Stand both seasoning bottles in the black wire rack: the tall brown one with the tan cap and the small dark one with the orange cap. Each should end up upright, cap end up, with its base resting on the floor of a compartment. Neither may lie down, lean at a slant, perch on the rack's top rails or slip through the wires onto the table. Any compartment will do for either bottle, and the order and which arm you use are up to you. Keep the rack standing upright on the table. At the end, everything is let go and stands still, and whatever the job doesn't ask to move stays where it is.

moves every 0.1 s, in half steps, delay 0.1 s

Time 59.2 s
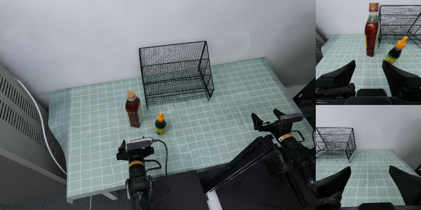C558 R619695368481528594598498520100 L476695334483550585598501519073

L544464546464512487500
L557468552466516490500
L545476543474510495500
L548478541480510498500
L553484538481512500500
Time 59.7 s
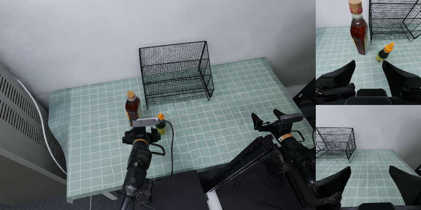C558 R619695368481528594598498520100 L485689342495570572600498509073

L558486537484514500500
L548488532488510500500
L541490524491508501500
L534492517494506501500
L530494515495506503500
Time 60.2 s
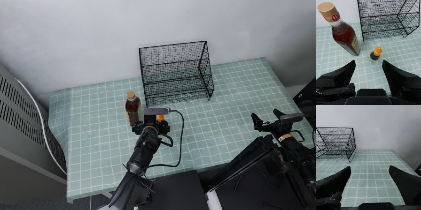C558 R619695368481528594598498520100 L496686349501576565600498500073

L523494512
L521494511497502502500
L520494509497502499500
L518496510497502499500
L518496510497504499500
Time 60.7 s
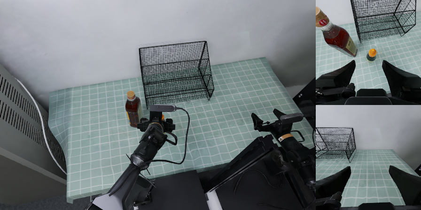C558 R619695368481528594598498520100 L500686351502578563600500496073

L517496508
L513496506
L509496504
L505498501
L505498501
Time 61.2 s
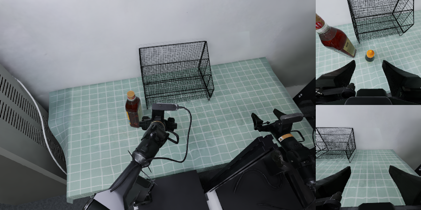C558 R619695368481528594598498520100 L502686352503578562600500495073

L505498501
L505498501
L504498502
hold
hold
hold
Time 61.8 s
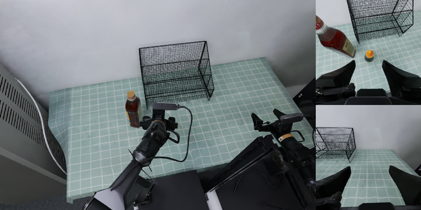C558 R619695368481528594598498520100 L502685352504578562600500495073

hold
L502512511
L503524524
L505536535
L505542539
L502542534501500502500
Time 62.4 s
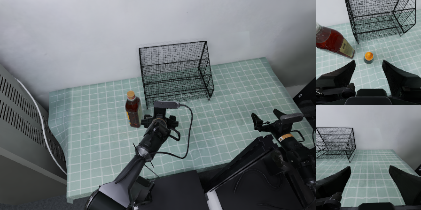C558 R619695368481528594598498520100 L504689355504579561600499495073

L501536528
L499528522
L497524518
L498522515
L498520513
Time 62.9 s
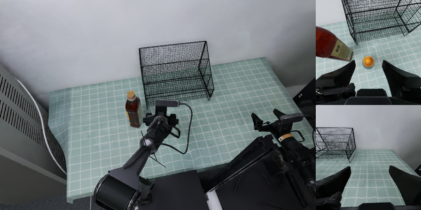C558 R619695368481528594598498520100 L504695361502580560600500496073

L497520511
L497520511
L496520509
L497514507
L497510502
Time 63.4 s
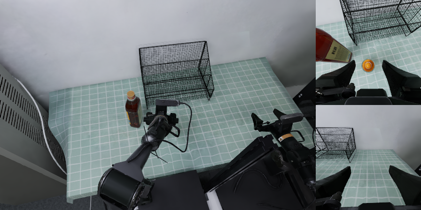C558 R619695368481528594598498520100 L505698363502580560600500496073

L496506500
L496506500
L495506499
L497506499
L497504499
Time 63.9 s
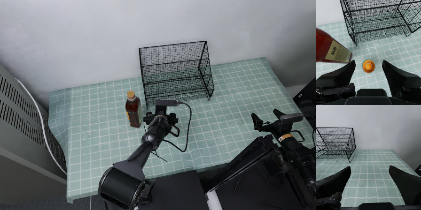C558 R619695368481528594598498520100 L504699363502579561600500496073

hold
hold
hold
hold
L500500500500502500460
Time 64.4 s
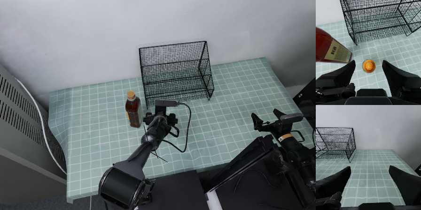C558 R619695368481528594598498520100 L504699363502579561600500496073

L500500500500502500460
L502500499500500500460
L502500499499498498462
L501500497499498498471
L499500498499498498471
